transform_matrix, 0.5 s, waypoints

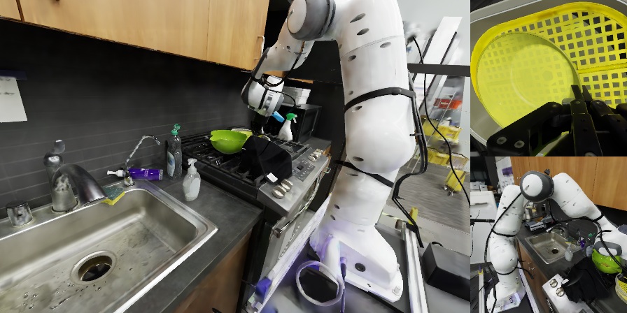R 548 -360 288, 30 -14 -94, -86 40 -33, 3. Camera 8 525 585, 55 -75 -38, -77 -63 12
matrix: -0.420 -0.857 0.300 0.548 -0.907 0.396 -0.141 -0.360 0.002 -0.331 -0.944 0.288; gripper: 0.003

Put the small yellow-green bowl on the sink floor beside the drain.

matrix: -0.417 -0.859 0.299 0.534 -0.909 0.393 -0.138 -0.359 0.001 -0.329 -0.944 0.348; gripper: 0.000
